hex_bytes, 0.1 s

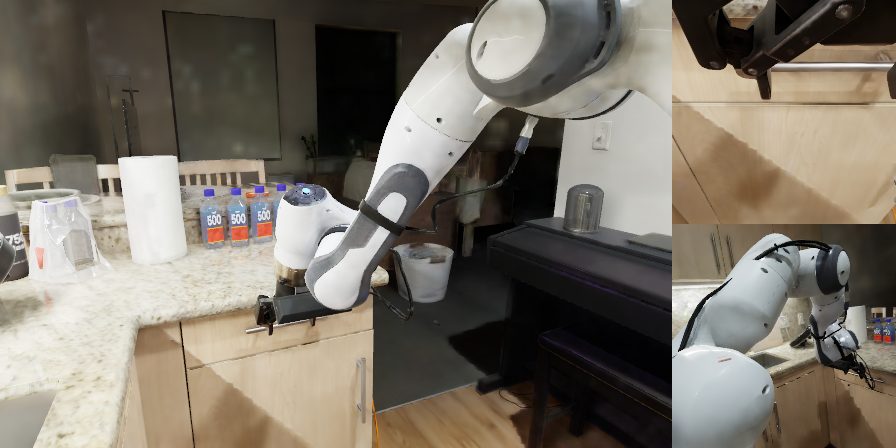R -101 413 769, -15 90 41, 93 -1 36, 88. Camera 358, 0 24 97, 100 1 0

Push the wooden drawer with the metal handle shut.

done
